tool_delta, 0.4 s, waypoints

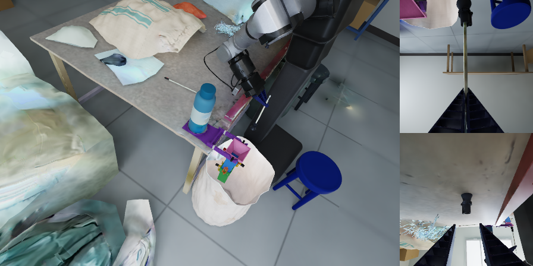R 668 784 1444, -53 71 -46, 66 0 -75, 42. L 403 662 646, 65 56 -51, 61 2 79, 5. Camera 868, 14 81 57, 99 -17 0

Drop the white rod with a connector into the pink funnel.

R500500500500500500501 L473355501544506533495
